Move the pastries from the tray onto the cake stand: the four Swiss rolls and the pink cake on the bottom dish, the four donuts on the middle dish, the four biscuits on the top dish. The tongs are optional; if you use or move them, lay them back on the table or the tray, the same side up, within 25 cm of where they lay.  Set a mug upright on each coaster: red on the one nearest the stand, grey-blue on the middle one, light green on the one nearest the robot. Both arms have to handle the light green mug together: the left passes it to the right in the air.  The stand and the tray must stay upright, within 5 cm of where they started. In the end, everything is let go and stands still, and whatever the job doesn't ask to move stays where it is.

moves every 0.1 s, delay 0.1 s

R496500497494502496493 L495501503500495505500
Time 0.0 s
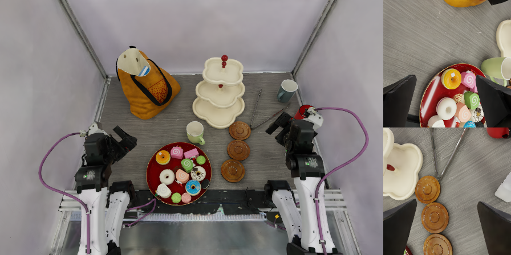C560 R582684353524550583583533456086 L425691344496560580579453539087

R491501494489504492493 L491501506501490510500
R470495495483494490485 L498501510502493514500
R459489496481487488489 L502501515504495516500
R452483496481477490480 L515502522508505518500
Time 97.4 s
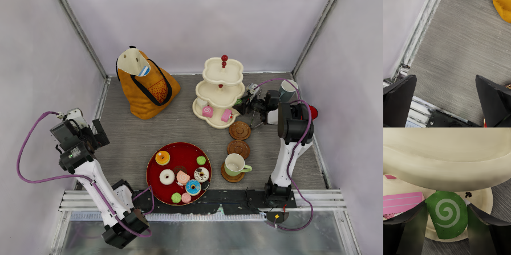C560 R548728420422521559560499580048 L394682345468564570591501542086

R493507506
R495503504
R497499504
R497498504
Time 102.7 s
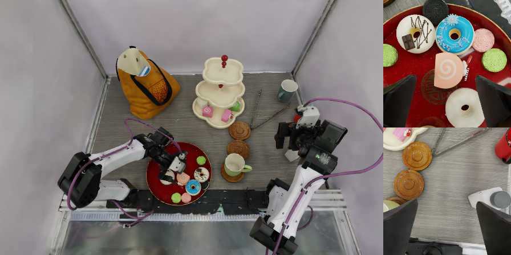C560 R584680346494558582600499507083 L480724321569562462450502414086

R501499502 L503494489495503497500
L500497491496502499500
L499498494497501500500
L499499496
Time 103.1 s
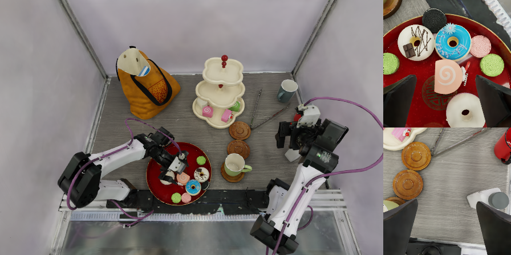C560 R584680346494558581600499508083 L481722319570558458448502415086

L499500498
hold
hold
hold
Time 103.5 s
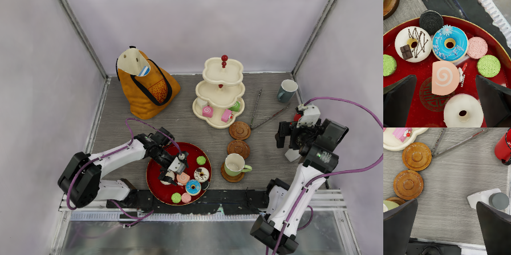C560 R584679346494558581600500508083 L481722319569558457447501415086

hold
L502508500501502499500
L505515498502505497500
L505524498502504497500
L504530498502503497500
L500531498
L500528499501501498500
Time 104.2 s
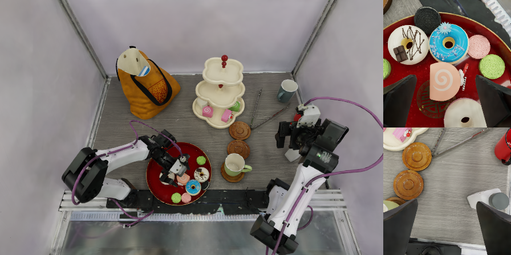C560 R584679346494558581600500508083 L482729318568558455445500417086

L499524498500501499500
L498521497
L498515497
L498510497
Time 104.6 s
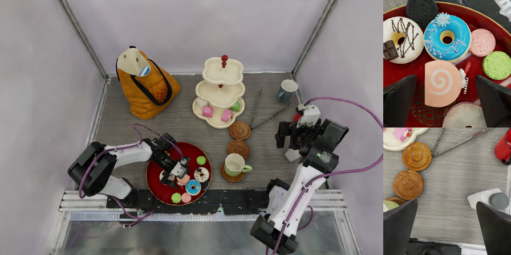C560 R584679346494558581600500508083 L482735317567558454444499417086

L498507498
L498506497
L497506496
L497506496
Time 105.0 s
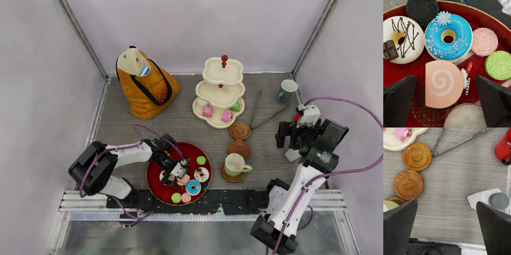C560 R584679346494558581600500508083 L482735318568558455444501417086

L497506496499500501494
L499503499499500500494
L500501500500500500487
L500500500500500500487
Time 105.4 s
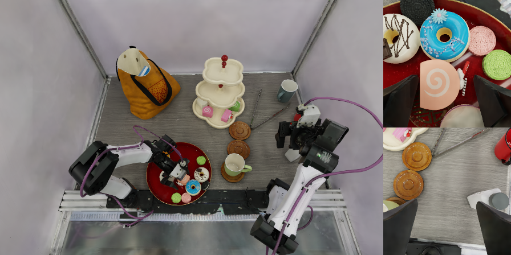C560 R584679346494558581600500508083 L481736317568557454444500417079

L500500500500500500487
L499500500500500500487
L499500500500500500487
L499500500500500500487
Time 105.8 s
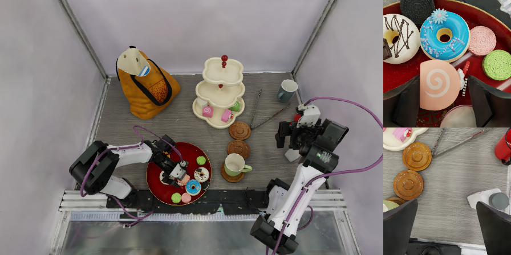C560 R584679346494558581600500508083 L481736317568557454444500417058

L499500500500500500487
L499500500500500501487
L499500500500500501487
L499500500500500501487
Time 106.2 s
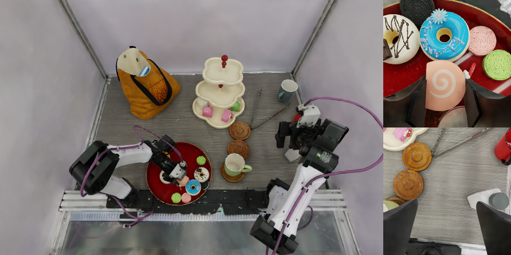C560 R584679346494558581600500508083 L481736317568557454443500417044

L499500500500499501487
L499500500500500501487
L499500500500500501494
L499500500500500501494
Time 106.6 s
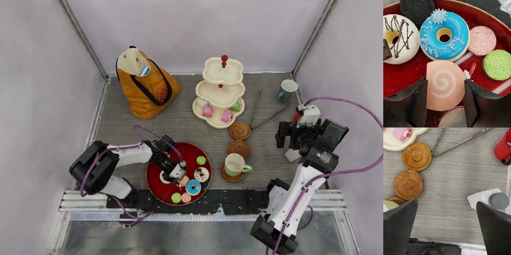C560 R584679346494558581600500508083 L481736317568557454443500418043

L500500501500500500494
L500500501500499500504
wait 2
L498493498499500501500
L496487496498500502500
L496480496498500502500
L499474499
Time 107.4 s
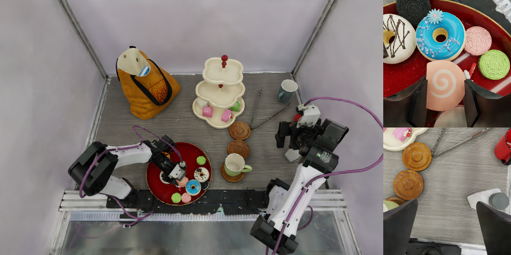C560 R584679346494558581600500508083 L480735315567558453443498418043

L502471502
L502471502
L503470504499498500500
L504468506499497500500
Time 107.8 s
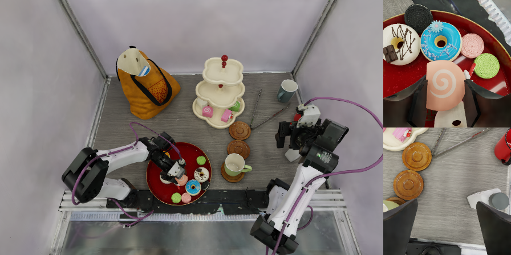C560 R584679346494558581600500508083 L481727316567557453443499418043

L511468519499489497500
L517469530499482495500
L521472544498474492500
L526472557499468489500
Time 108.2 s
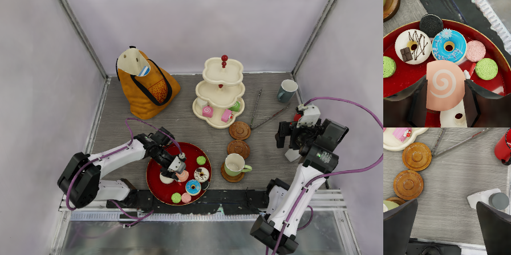C560 R584679346494558581600500508083 L483720320573556460453498412043

L527476561500467488500
L526480559501468488500
L523486557501468489500
L521487558502467489500
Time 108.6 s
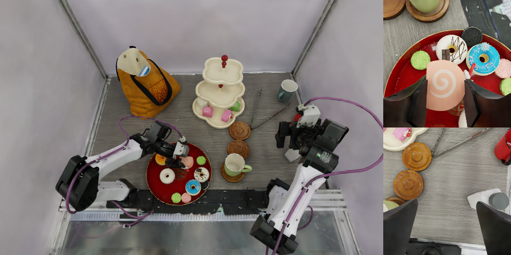C560 R584679346494558581600500508083 L489716334586548482480499402043

L520486563504465488500
L520487566505463488500
L519487571505460487500
L520485574506458485500
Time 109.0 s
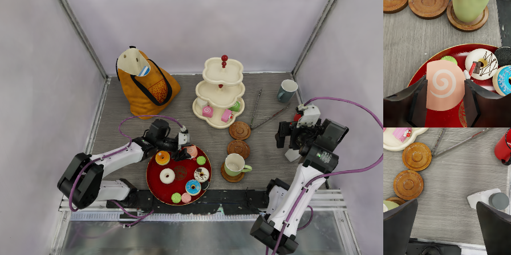C560 R584679346494558581600500508083 L494716348590543509510499400043

L520483577508455484500
L522482578509454483500
L524482578510454484500
L524482580511455484500
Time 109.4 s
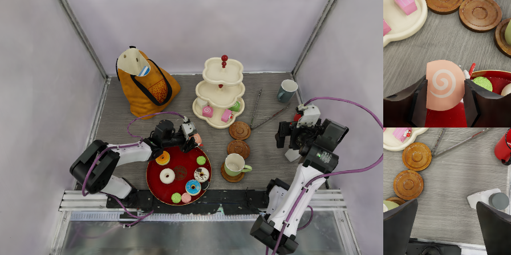C560 R584679346494558581600500508083 L499721364582539541545499411043

L530478578513461485500
L533473575514466485500
L531473561512477486500
L528475547510486488500
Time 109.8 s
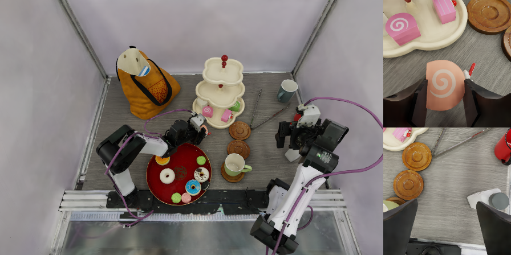C560 R584679346494558581600500508083 L508726381569535563567501426043

L518475531509491490500
L512475521508494491500
L508474516507494491500
L508474514507495491500
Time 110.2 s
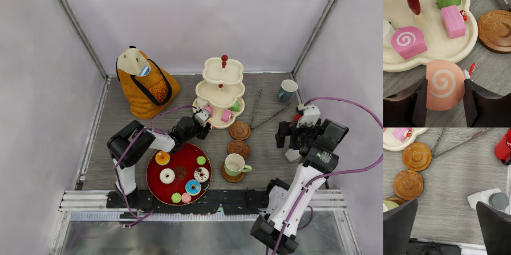C560 R584679346494558581600500508083 L511726385567534566569501428043

L508474514507495491500
L508474514508495492500
L507476513507496492500
L505482509506497494500
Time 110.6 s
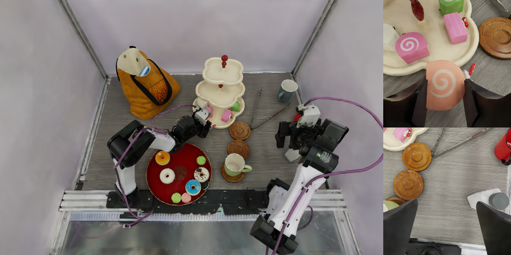C560 R584679346494558581600500508083 L512722388567528569572501430043

L503490504503498496500
L502496501
hold
hold
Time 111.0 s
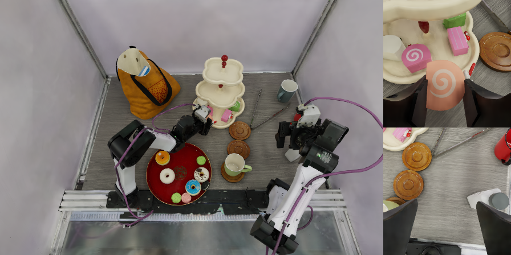C560 R584679346494558581600500508083 L513719389566524571573500432043

hold
hold
L508505508499502501500
L515510516499503501500
L521513523499503502500
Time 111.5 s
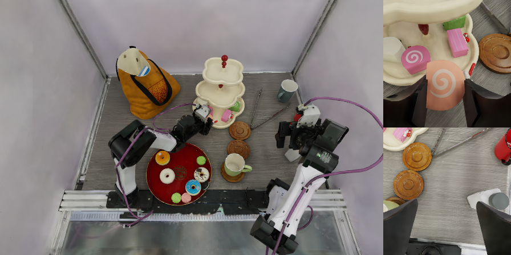C560 R584679346494558581600500508083 L515719392566522571573500432043

L521517523498503503500
L519517522499503502500
L518516521499502502500
L511522514499502502500
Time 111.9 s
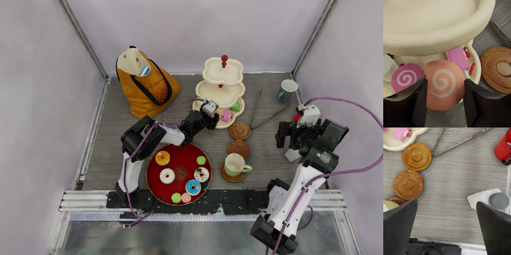C560 R584679346494558581600500508083 L524722399567521571572500431043

L506525509499502502500
L501526503498502503500
L500522503499502502500
L500511503
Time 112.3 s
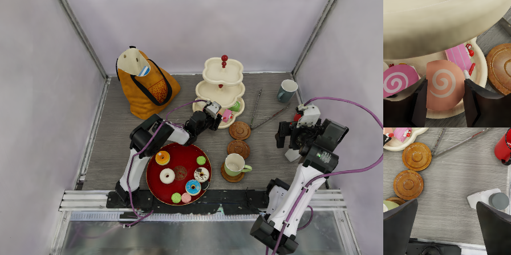C560 R584679346494558581600500508083 L526731401567525570572500431043

L499504502
L498504501
L498503500
L497504500
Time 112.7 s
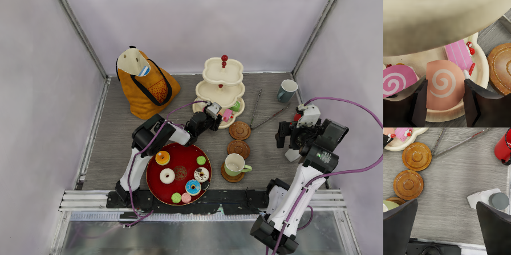C560 R584679346494558581600500508083 L526731401567523570572500431043

L497504500
L497504500499501502516
L497504501499501502516
L497504501500500502513
L497504501
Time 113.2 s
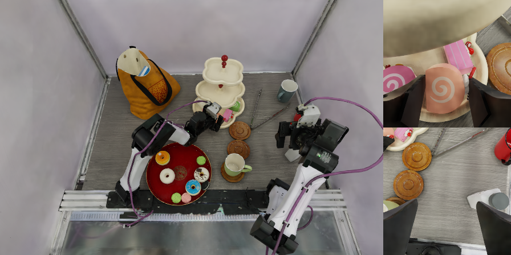C560 R584679346494558581600500508083 L526731401568523569571500430058

L497504500
L498503500
L498502499
L498502499
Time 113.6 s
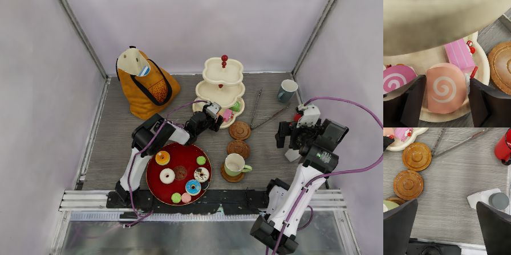C560 R584679346494558581600500508083 L526731401568523569571501430058

L499502499
L499502499
L499502499
hold
hold
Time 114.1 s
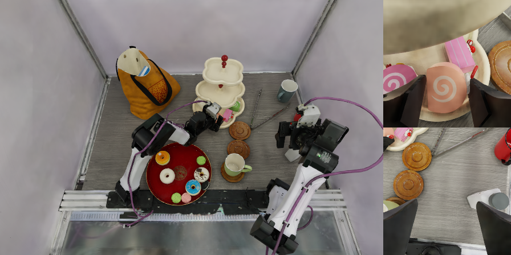C560 R584679346494558581600500508083 L526732401568524569571501430058

hold
L494495494
L489489489
L483482483499500500500
L482469482
L480461479
L479455478501500498500
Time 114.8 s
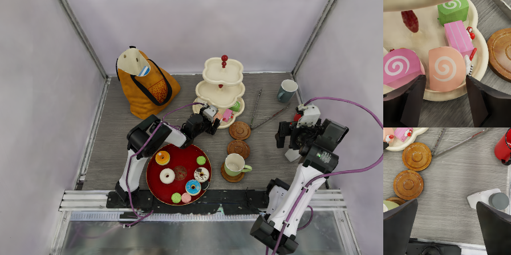C560 R584679346494558581600500508083 L520730395567528569571501430058

L477457477501499499500
L476460478501497499500
L468472469499494500507
L459485459496490502507
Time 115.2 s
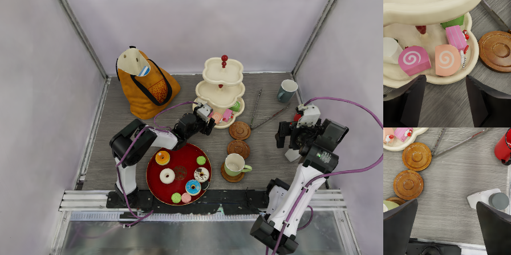C560 R584679346494558581600500508083 L512718389566526570572501431060

L448497446493486505513
L446500436492484505508
L443506431491483505512
L438512431490481506507
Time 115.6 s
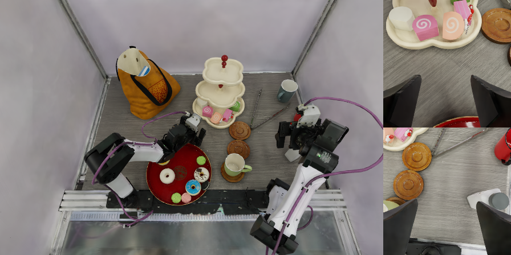C560 R584679346494558581600500508083 L496717370556535575579503439074

L438516435490481506511
L439519438491481506507
L443519446492482506505
L446520452492482506500
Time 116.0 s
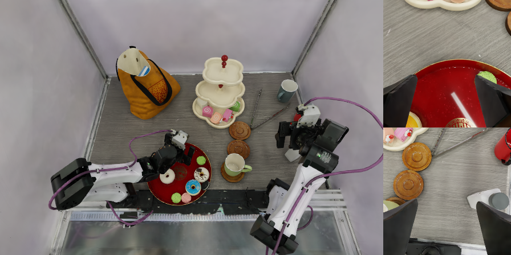C560 R584679346494558581600500508083 L481718349547540578585502448085

L450519460493483506500
L452520464494484506500
L454519469495484506500
L456518472496485506500
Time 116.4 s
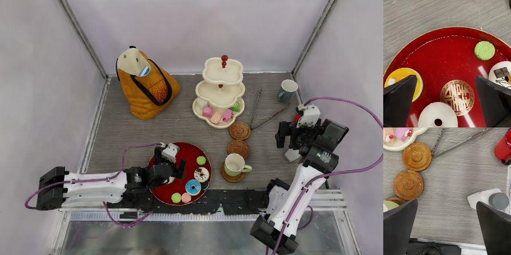C560 R584679346494558581600500508083 L473720336541545579589499454085

L459514476497485504500
L464505479498486502500
L475497482500490500500
L484493484501493499500
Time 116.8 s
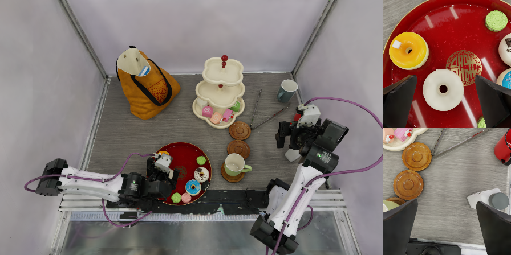C560 R584679346494558581600500508083 L465724325535552578591500459085

L488494493502494499500
L490493500503494499500
L492492506504494498500
L495491506505496498500
